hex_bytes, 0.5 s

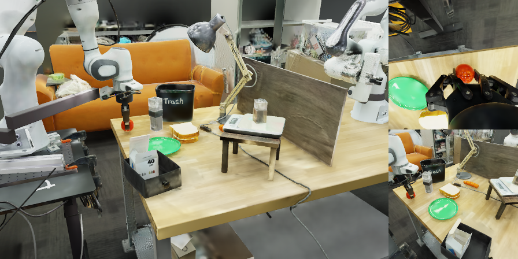R -309 542 1391, 0 100 -1, -22 1 98, 55. Camera 576, 0 38 93, 100 0 0

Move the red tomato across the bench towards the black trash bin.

7FE80C8028058027FB23A
